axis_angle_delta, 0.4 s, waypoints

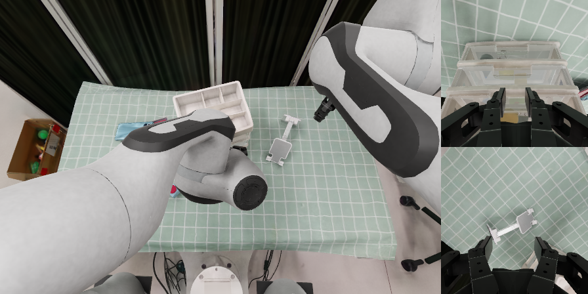R 496 -308 321, 0 0 -100, -75 66 0, 55. L 434 -38 157, 56 18 -81, -31 95 0, 26. Camera 166 -40 848, 38 0 -93, 3 -100 1

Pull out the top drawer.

right position: 0.0 0.0 0.0; rotation: 0.33 0.55 0.77 0.1; gripper: 5.6
left position: 1.3 0.2 -0.6; rotation: 0.09 0.05 -0.99 0.8; gripper: 2.7
